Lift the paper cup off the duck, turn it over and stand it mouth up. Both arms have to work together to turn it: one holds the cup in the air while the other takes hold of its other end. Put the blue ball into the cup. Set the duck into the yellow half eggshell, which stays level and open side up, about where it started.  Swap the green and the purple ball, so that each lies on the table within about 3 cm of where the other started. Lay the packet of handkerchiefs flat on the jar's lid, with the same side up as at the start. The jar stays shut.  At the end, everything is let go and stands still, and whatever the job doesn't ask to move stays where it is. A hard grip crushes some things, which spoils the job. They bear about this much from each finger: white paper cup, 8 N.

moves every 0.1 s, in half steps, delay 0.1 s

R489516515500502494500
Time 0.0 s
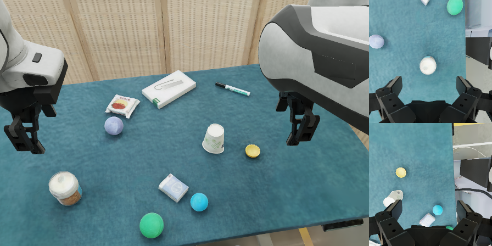C550 R554616348498600503503503400085e560532231 L428614342499600504504504400085e436534220

R477532530499502487500
R467546542498502484500
R468544546499504485500
R472538545501504485500
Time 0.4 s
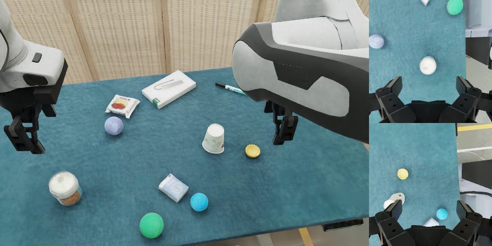C550 R548624355507600502502502400085e557529241 L428614342499600504504504400085e436534220

R469538544500504483500
R467542542498504484500
R468540546498504484500
R470538546501504485500
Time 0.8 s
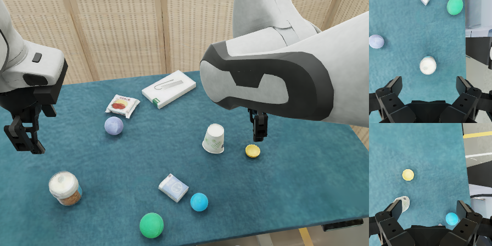C550 R542631362517598501500501400085e554526254 L428614342499600504504504400085e436534220

R469538544500504483500
R469540542500504483500
R468540546498504484500
R468540546498502484500
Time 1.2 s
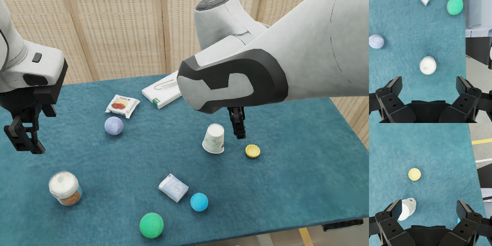C550 R535640371528596500497501400085e552526271 L428614342499600504504504400085e436534220

R470538546498504484500
R469540544500504483500
R469540544500504483500
R473540540501504485500
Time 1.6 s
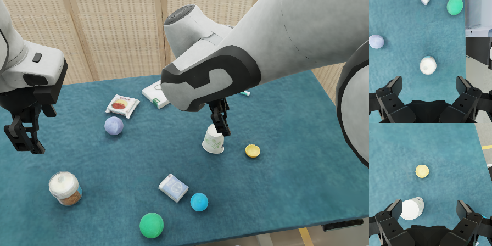C550 R528649379539592498495500400085e550529289 L428614342499600504504504400085e436534220

R474538538499504485500
R481534535499502487500
R480532533499502487500
R487532528500502489500
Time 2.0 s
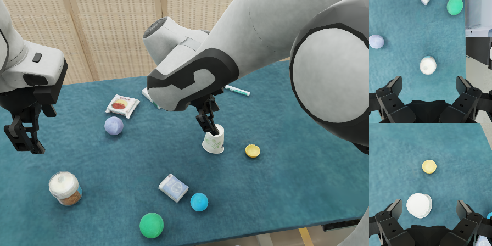C550 R523657386547588497493500400085e547536304 L428614342499600504504504400085e436534220

R490528523500502489500
R494518517500502494500
R498514511500502494500
R502512510
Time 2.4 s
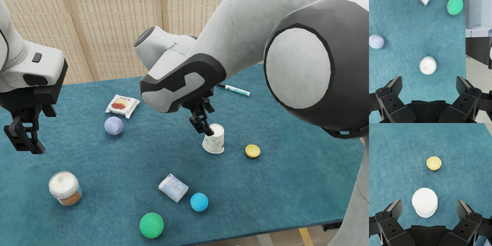C550 R521662390552585496492501400085e545542312 L428614342499600504504504400085e436534220

R499518509500500496500
R499514509
R503510507500500496500
R504510505
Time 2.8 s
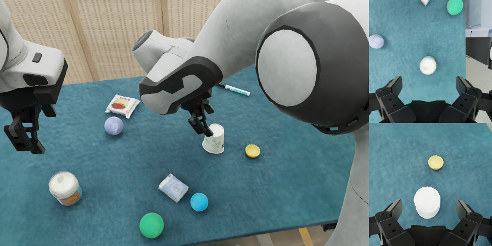C550 R521665391554584496492501400085e543544315 L428614342499600504504504400085e436534220

R504514505500502494500
R504514505
R504508505
hold
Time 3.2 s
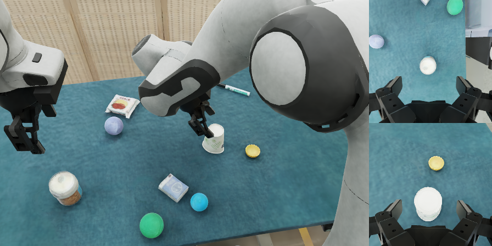C550 R522667392556582495491501400085e543545316 L428614342499600504504504400085e436534220

hold
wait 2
R513516501
R525532499
R533544498
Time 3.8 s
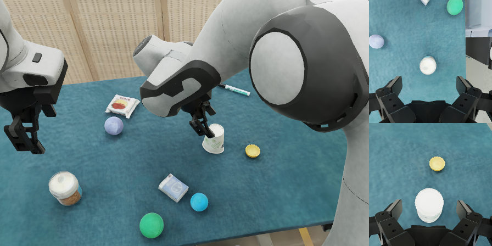C550 R523668392557582496491501400085e543546317 L428614342499600504504504400085e436534220

R530542499
R515520501
R511518500
R512520498
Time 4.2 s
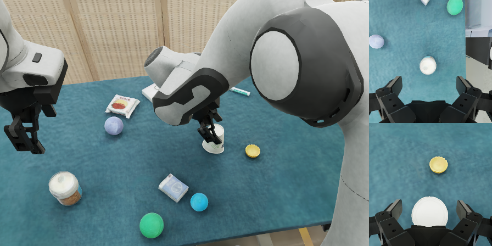C550 R528675392557582496491501400085e544548319 L428614342499600504504504400085e436534220

R514522497
R513520499
R509512501
R508514499
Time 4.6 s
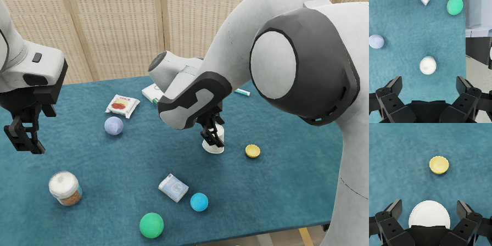C550 R531678392557582496491501400085e544548320 L428614342499600504504504400085e436534220

R508514499
R508514499
R508512499
R508514499
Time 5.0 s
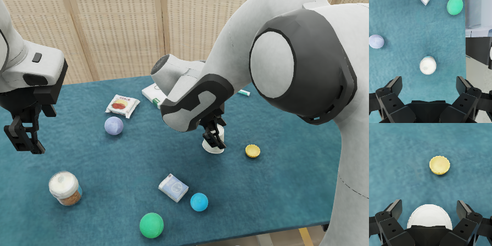C550 R532681391557582496491501400085e545549321 L428614342499600504504504400085e436534220

R504508500500500500466
R502504499500500500466
R500500500500500500469
R500500500500500500478
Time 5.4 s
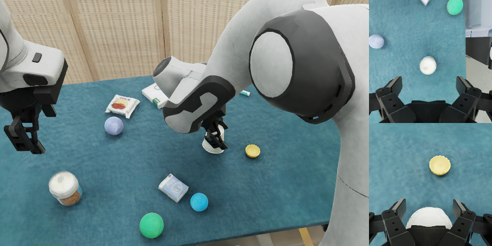C550 R533682391557582496491501400069e545550321 L428614342499600504504504400085e436534220

R500500500500500500486
R500502500500500500495
hold
hold
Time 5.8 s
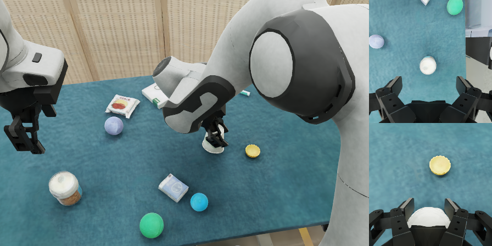C550 R533682391557582496491501400051e545548320 L428614342499600504504504400085e436534220

R500474500
R500448500
R499430496498500505500
R497434493495500510500
R491456488494500524500
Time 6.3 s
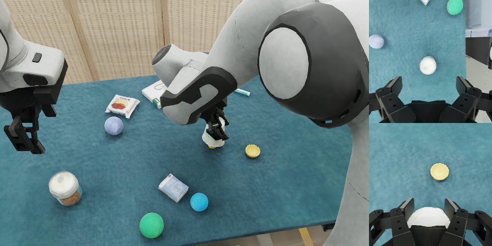C550 R533672392555583496491501400051e546544316 L428614342499600504504504400085e436534220

R482466487495500536500
R473474480494500541500
R469478475493500539500
R460486474491500540500 L517512511503500486500
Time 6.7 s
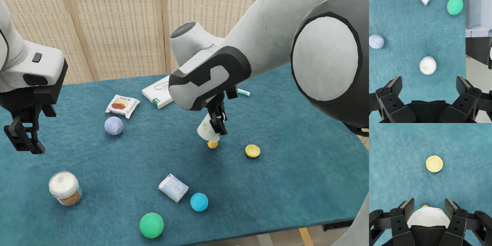C550 R528665389531595492492494401051e552537308 L428614342499600504504504400085e435533221

R462486478491500540500 L534524521504502471500
R466486477493500539500 L543536529505502462500
R461488476494500541500 L541536529505502462500
R460490474494500541500 L543530529507502463500
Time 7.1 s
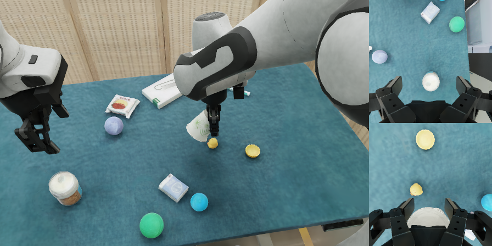C550 R521663385506599487494488401051e555535303 L435619346519598506505505400085e432532224

R461490476493500539500 L542530527507502463500
R462490478493500539500 L541532529507502463500
R459490477494500541500 L542532531505502462500
R462490478494500541500 L542532531505502462500
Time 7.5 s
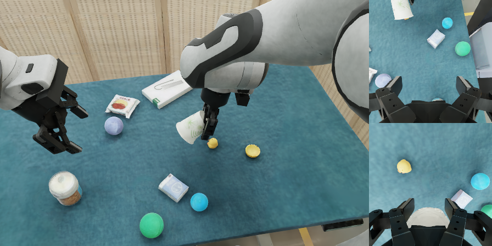C550 R512661380475595482499481402051e557533300 L445626352548587511506509401085e425529233

R462490478496500540500 L542530531507502463500
R457490478494498541500 L542528533507502463500
R457490478494500541500 L542530531507502463500
R462490480493500539500 L540530532505502464500
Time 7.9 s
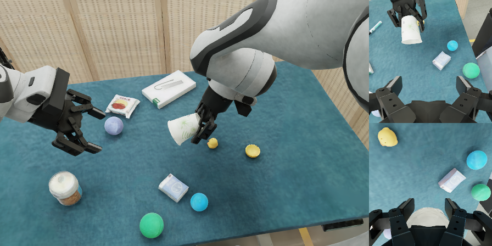C550 R505660376453585478504478403051e559533300 L452632356567573513507511401085e421527245

R462492480495500538500 L542528531505502464500
R460490479494500541500 L538524528506502466500
R461490481494500541500 L536524527507502467500
R463490482494500541500 L534520523506500470500
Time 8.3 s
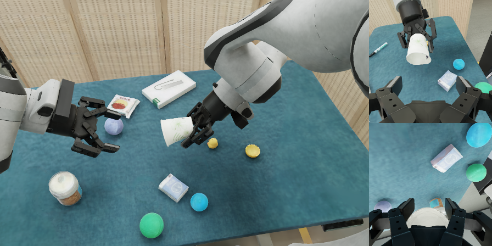C550 R498658372431568474511475404051e563535304 L461637361583554514509513401085e423526262

R464488484496500536500 L531516520505500474500
R475492490498500522500 L518510514503500486500
R481492494498502518500 L514506510502500489500
R480490493499500520500 L512504510503500486500
